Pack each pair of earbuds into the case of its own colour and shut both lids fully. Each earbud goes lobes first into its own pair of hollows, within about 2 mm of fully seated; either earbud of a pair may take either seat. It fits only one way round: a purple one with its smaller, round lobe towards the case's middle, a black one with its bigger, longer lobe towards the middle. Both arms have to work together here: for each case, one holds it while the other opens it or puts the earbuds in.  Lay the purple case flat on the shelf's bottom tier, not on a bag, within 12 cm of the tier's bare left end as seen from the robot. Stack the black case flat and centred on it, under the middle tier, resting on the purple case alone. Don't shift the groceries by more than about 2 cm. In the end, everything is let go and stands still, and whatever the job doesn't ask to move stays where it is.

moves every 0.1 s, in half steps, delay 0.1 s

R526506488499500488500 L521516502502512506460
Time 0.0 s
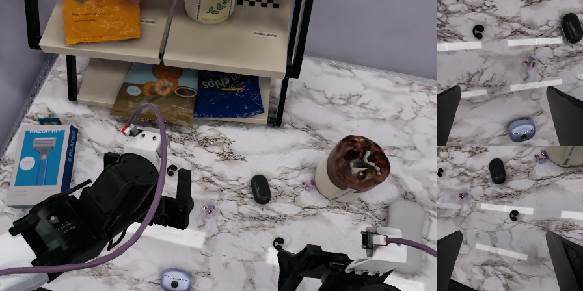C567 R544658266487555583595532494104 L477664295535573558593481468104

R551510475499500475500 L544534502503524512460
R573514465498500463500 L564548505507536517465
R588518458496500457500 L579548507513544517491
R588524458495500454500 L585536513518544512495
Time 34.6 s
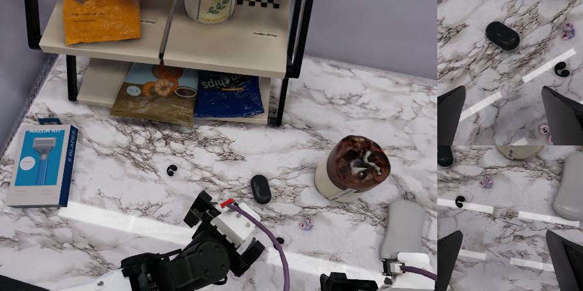C567 R563661257504558581600500495104 L509678284559545567572508431092

L446460486511470480500
L452460485510468478500
L448472477511466480500
L434488458510462485500
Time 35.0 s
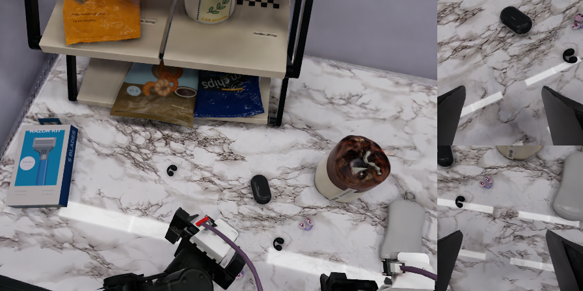C567 R563661257504558581600500495104 L501677279553542574579508439092

L446484472509468487500
L447484474508466485500
L440490471508462485500
L431498461509460487500
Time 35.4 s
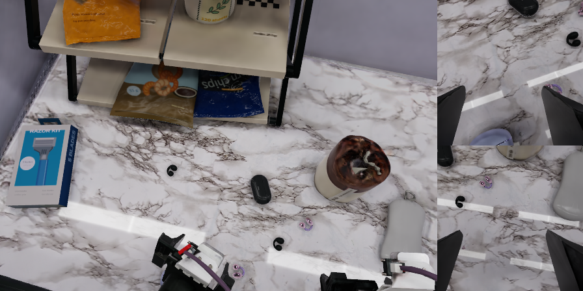C567 R563661257504558581600500495104 L495679270547540579584508447092

L443496468509466489500
L443492481509466489500
L449488489509468489500
L457486487511472488500
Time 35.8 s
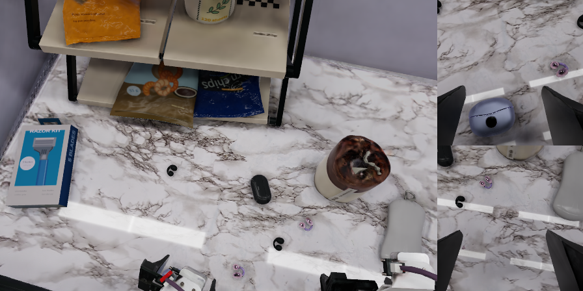C567 R563661257504558581600500495104 L486683262537539584590508457092

L470482488511476488500
L476480494511478488500
L479478500512480490500
L484476501512482490500
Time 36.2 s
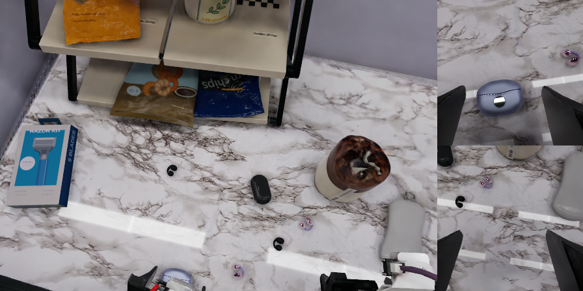C567 R563661257504558581600500495104 L483684258532539586592508462092

L485474500512484490500
L487474499514486490500
L487474499514488490500
L492472502514490490500
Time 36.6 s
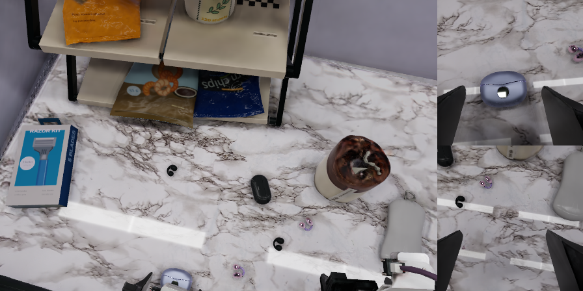C567 R563661257504558581600500495104 L481685256527539588594507467092

L498470507514494490500
L503466512512496490500
L507466510512496490500
L507466510512498490500
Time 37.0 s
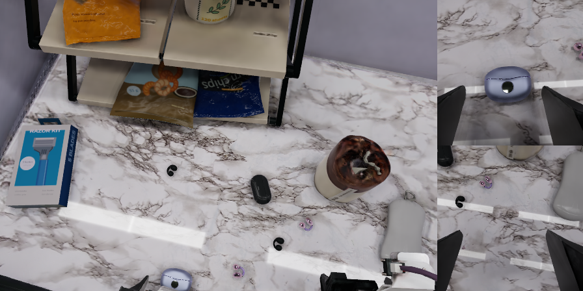C567 R563661257504558581600500495104 L479686256525539589595507470092

L507466510512498490500
L509470510512498492500
L509474508509500493500
L507482504507500494500
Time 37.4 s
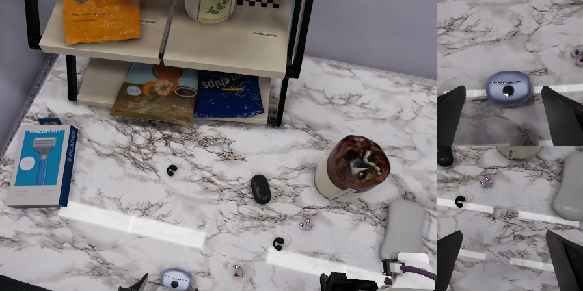C567 R563661257504558581600500495104 L480684256525535590596506471092

L501490502
L500498500
L498504501
L498506499
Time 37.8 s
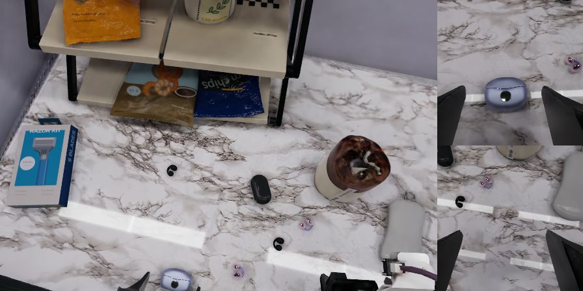C567 R563661257504558581600500495104 L480681257526532591596504471092

L498506499
L499506498
L498506499
L499506498
L498506499
L498506499
L498504501
L498504501
L498504501
L496504501
L496504501
L496504501
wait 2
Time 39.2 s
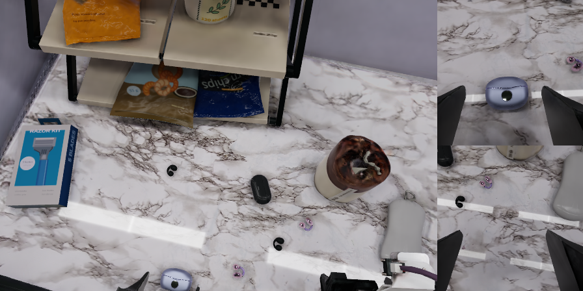C567 R563661257504558581600500495104 L480682257526532591596505471092

hold
hold
R471506500492502500486 L490490509488500503500
R440512502484502502486 L480480516479500506500
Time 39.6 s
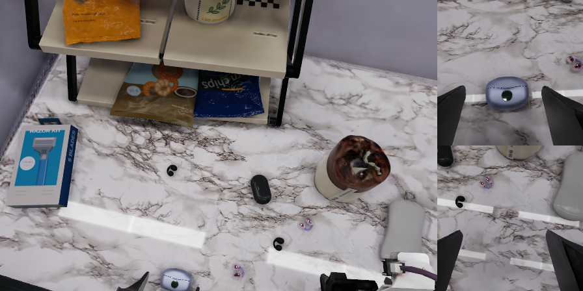C567 R563661257504558581600500494103 L480682257526532591595505471092

R418516503478506502490 L471468523471500506500
R442512502482510501500 L478472519476500505500
R452510499482518501500 L467480524482502509500
R451508497482522501500 L451490531485504515500
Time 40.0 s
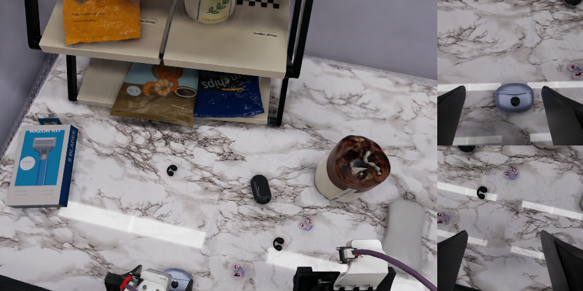C567 R550665258500567575600500500091 L477676260526541587596500472092

R434502500482520501500 L435486543485504515500
R446502501485516500500 L454482534490504507500
R453512495483518499500 L459480532493506504500
R452510493481518499500 L459486532493508506500
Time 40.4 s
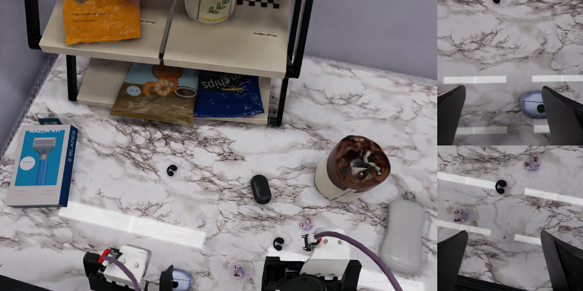C567 R538667258502574568600501496091 L468673267523547585596502473092

R433508498479518500500 L444486543496506507500
R445508497483514499500 L461484532497506503500
R450512491480514497500 L468482532498508501500
R449512489480516497500 L466484535497510503500
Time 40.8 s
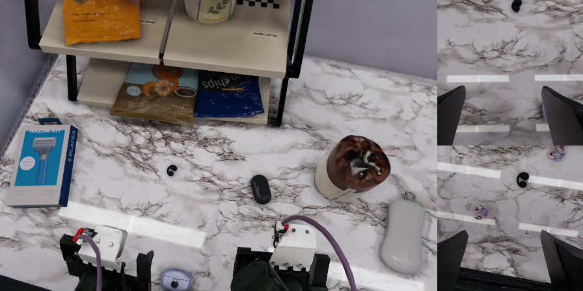C567 R527669259503580560600502492091 L459670273522548585596502473092

R431514492477514498500 L450484545497508503500
R447512490480512497500 L468482532498508501500
R448516486479510498500 L476478532499514498500
R445516482477510498500 L474482534498516501500
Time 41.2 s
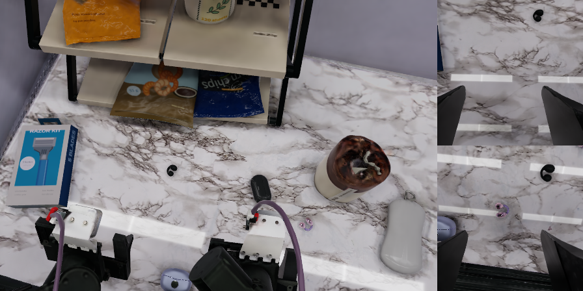C567 R517671260505584553599502488091 L449668279519549585597504476092

R425518484473508499500 L461476544499512498500
R441518482475506499500 L475474536503512495500
R445520476472508497500 L486474533505520496500
R445520474472508497500 L484470538509522493500
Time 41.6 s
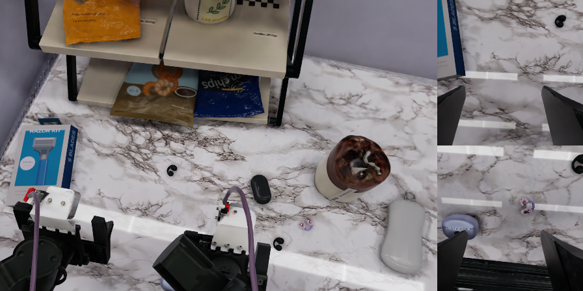C567 R505674261505589545599502485091 L440666285516551584597506478092

R431518478470508498500 L474462547512518490500
R443520477474506497500 L483464542512516490500
R461524472474506497500 L505466532518522491500
R475524470478504496500 L517466524522524490500
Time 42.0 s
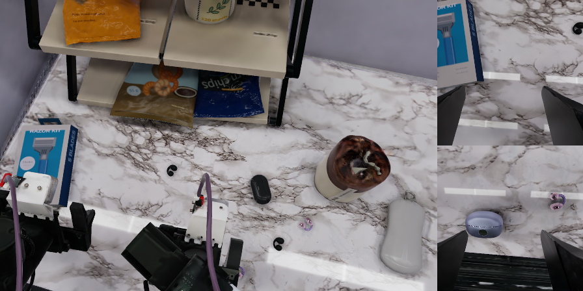C567 R493678261504593536598503482091 L431665290515551585598505479092

R476520474480504495500 L515466525524520489500
R476520476482502495500 L509464524524514489500
R480518474484502494500 L511464524524512489500
R489514476486502494500 L512464521523512492500
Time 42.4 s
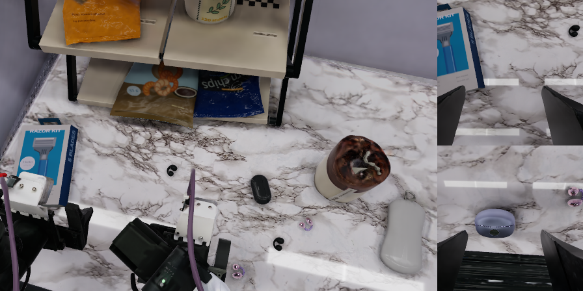C567 R488680261503595531598503480091 L430664292520547586597505475092

R493512475486502494500 L510464520523510492500
R493510477488502493500 L510464520521510492500
R492510477488502493500 L508466521520508490500
R492510477488502493500 L507466519520508490500
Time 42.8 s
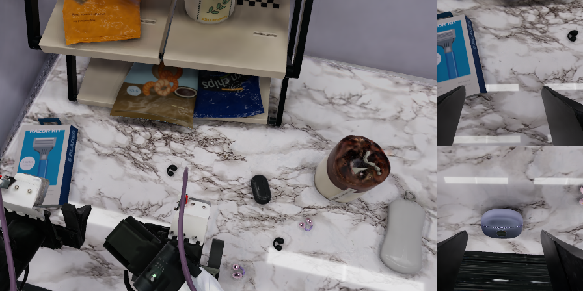C567 R485682261503596528598503479091 L429664293522543588596505474092

R498508478488500493500 L511468516519508493500
R504504478490500493500 L513466515517508493500
R510502476491500492500 L516468514515508494500
R510500478491500492500 L514470513515508494500
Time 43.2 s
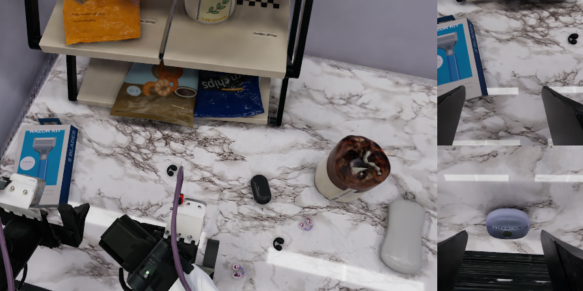C567 R484683260503597526598503479091 L429663293522541589596504474092

R509500479491500492500 L514470513513506494500
R510500478491500492500 L514472513513506494500
R509502481494500493500 L510474512511504495500
R508504485495500495500 L509478508509504495500
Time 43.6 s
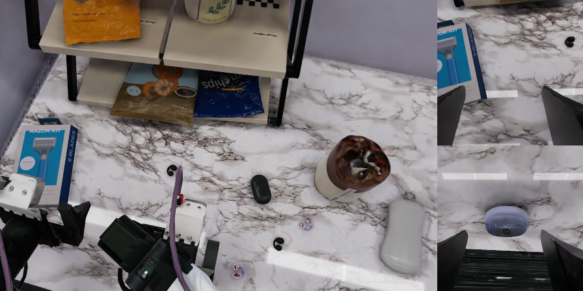C567 R484683259504597524598501479091 L430661294525537590596504472092

R506504492 L505486505505502496500
R505502496 L501492504
L498496501
hold
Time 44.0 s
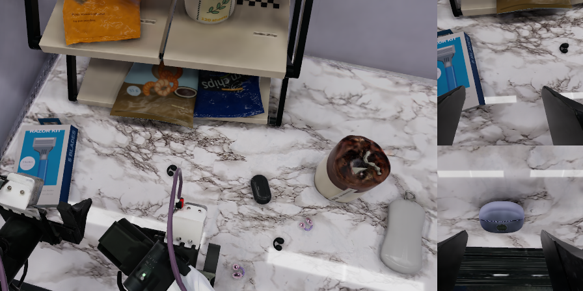C567 R485683257506597522598499479091 L431660295527534590595504470092

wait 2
R495516505502496499500
R490528509502492499500
R490528509502492499500
R490532509502492499500
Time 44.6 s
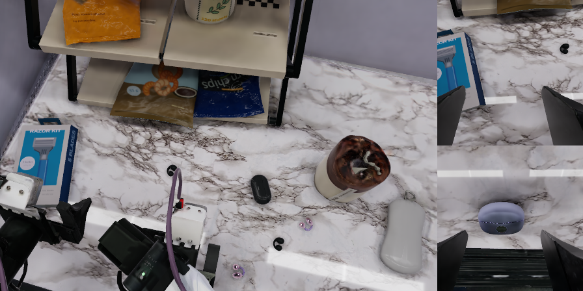C567 R485684258506597522598499479091 L431660295526534590596504471092

R490530509502492501500
R492526509502492501500
R493528506502492501500
R497528503502492499500
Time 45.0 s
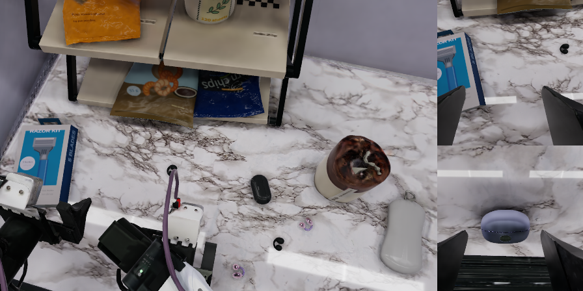C567 R483688259506597522598499481091 L431660295526534590596504471092

R499528502500494500500
R499528502
R498528501
R500528500
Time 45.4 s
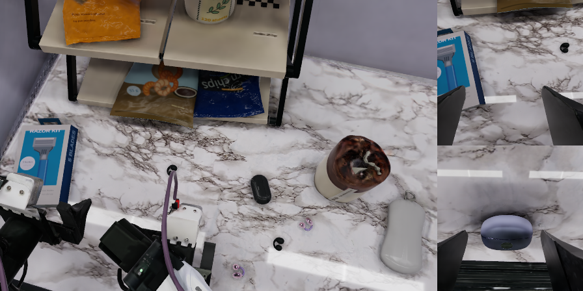C567 R483690259506597522598499482091 L431660295526535590596503471092

R501522502
R501516502 L501496502
R499512502 L501496502
R501510502 L501496502
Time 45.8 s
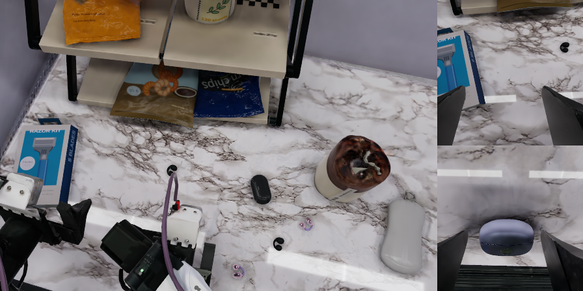C567 R483692259505597522598499482091 L431660295526535590596503471092

R502510499
R502510499
R502508499
hold
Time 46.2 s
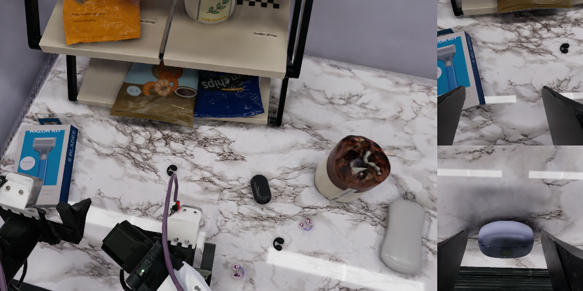C567 R483693259506597522598498483091 L430660295526535590596503471092

hold
hold
hold
R502500499500500500460
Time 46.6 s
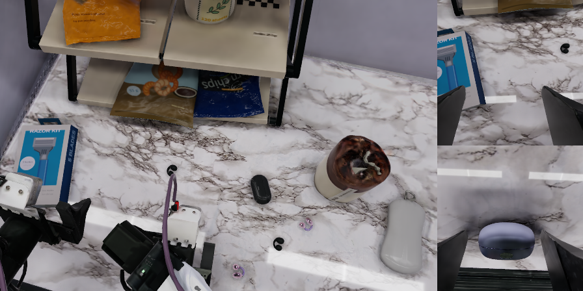C567 R483694259505597523599499484091 L430660295526535590596503471092

R502500499500500500460
R502498499500500500460
R502498499500500500460
R502498499500500500460
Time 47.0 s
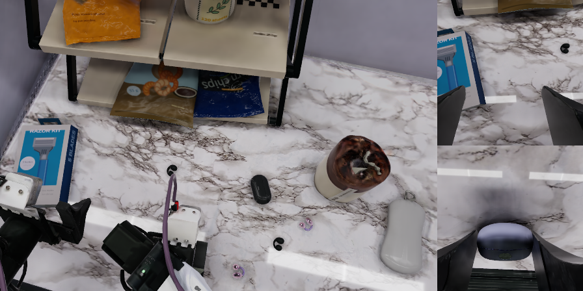C567 R483694259504597523599499484064 L430660295526535590596503471092

R502498499500500500460
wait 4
R502480499
R502464499
R502442501
R501422504
R504400536503514503490
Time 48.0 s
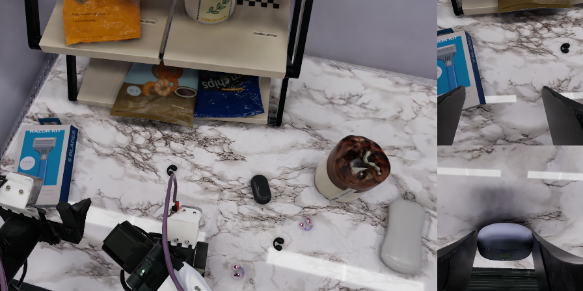C567 R484693258506598521599497484064 L430660295526535590596503471092

R507386567505526505490
R519410590505536505490
R534452596502544499490
R544502581493544491490
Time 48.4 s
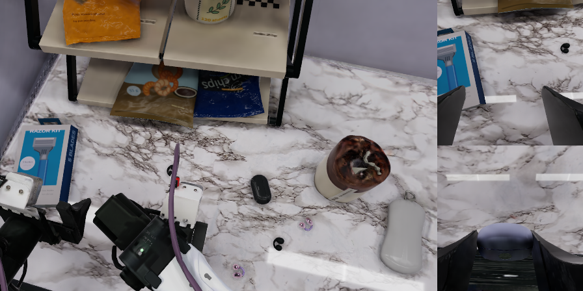C567 R482677269502597526597504476064 L430660295526535590596503471092

R538542560491538490490
R526548547494530493490
R519542536499524496490
R509524533504520499490
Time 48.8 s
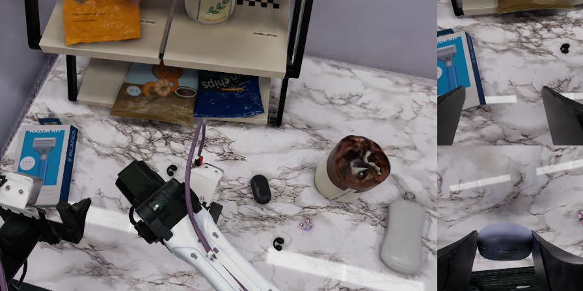C567 R488684277511598519591498459064 L430660295526535590596503471092

R503524526504514501490
R498524523506510500490
R498526521506508500490
R499528517506508500490
